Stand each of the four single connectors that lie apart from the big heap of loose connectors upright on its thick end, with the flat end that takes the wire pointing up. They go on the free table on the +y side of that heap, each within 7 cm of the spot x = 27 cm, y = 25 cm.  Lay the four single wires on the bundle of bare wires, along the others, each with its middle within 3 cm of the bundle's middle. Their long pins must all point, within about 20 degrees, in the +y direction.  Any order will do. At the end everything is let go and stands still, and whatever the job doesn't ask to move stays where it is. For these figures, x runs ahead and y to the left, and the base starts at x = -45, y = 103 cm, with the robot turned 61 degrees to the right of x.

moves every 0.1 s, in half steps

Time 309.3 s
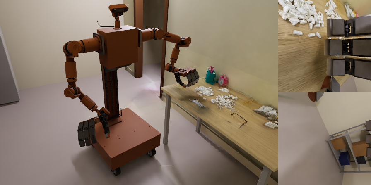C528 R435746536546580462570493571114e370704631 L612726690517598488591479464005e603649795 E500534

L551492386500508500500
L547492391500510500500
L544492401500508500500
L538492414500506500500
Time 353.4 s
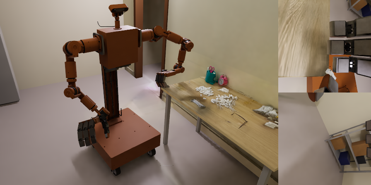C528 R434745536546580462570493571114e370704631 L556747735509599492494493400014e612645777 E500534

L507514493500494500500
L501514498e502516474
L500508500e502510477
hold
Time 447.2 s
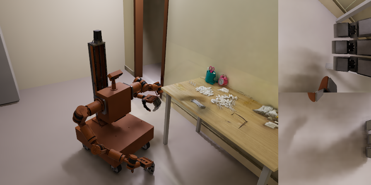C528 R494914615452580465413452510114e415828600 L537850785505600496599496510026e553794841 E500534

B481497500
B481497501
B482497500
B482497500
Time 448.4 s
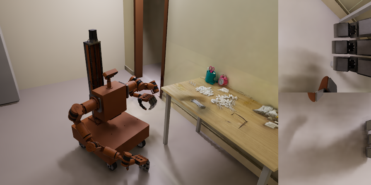C528 R483914623452580465413452510114e403828608 L525850793505600496599496510026e541794849 E500534

B481499500
B481499500
B486499500
B491500500
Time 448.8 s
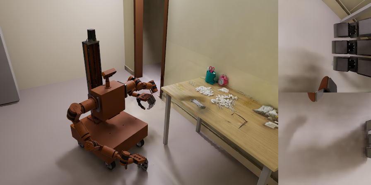C528 R479914625452580465413452510114e400828610 L521850795505600496599496510026e537794852 E500534

hold
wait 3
B494499502
B490497503
B485496504
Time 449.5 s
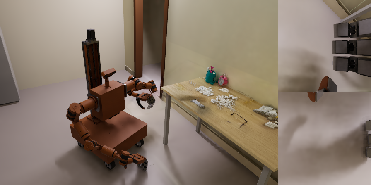C528 R478914626452580465413452509114e399828611 L520850797505600496599496510026e535794853 E500534

B483494505
B482493506
B482493506
B482493506
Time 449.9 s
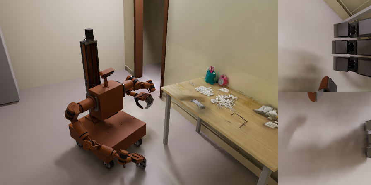C528 R475914628453580464413452509114e396828613 L515850799505600496599496511026e530794856 E500534

B482493506
B482492506
B482492507
B482492507
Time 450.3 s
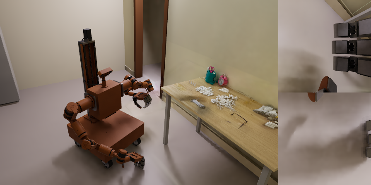C528 R471914631453580464412452508114e392828614 L510850802505600496599496512026e524794859 E500534

B482492507
B482493506
B482493506
B482493506
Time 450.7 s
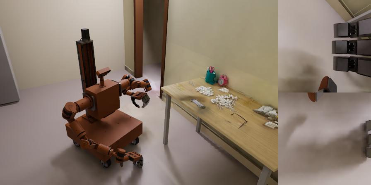C528 R468914633453580463412452507114e389828616 L504850805505600496599496514026e518794862 E500534

B482492506
B482492506
B481492506
B481492507
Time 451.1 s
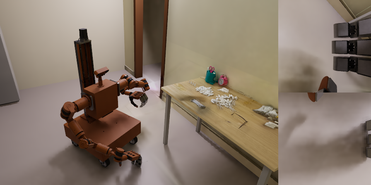C528 R464914635454580463412452506114e386828617 L499850807505600496599496515026e512794864 E500534

B481493507
B482493506
B482493506
B482493507
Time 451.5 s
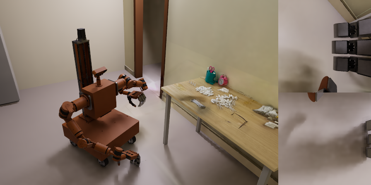C528 R461914638454580462412452505114e382828619 L493850810505600496599496516026e506794867 E500534

B482492506
B482492506
B482492507
B482492507
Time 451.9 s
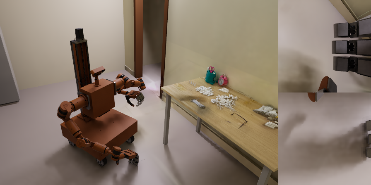C528 R457914640455580461412452504114e378828620 L487850813505600496598496517026e499794870 E500534

B482493506
B482493506
B482493506
B482493506
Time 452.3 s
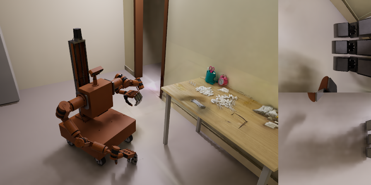C528 R453914642455580461412452503114e375828621 L483850815505600496598496518026e494794873 E500534

B482492506
B482492506
B482492507
B482493507
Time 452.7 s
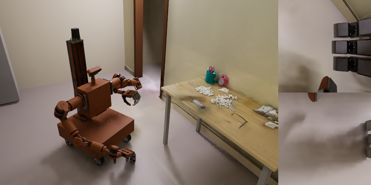C528 R450914644456580461412452502114e372828622 L477850818505600496598496519026e488794875 E500534

B482493506
B482493507
B481493506
B481492506
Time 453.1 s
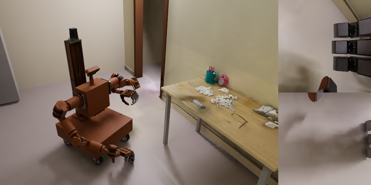C528 R446914646456580460412452501114e369828624 L471850820505600496598496520026e482794877 E500534

B486494505
B491496503
B495497502
hold
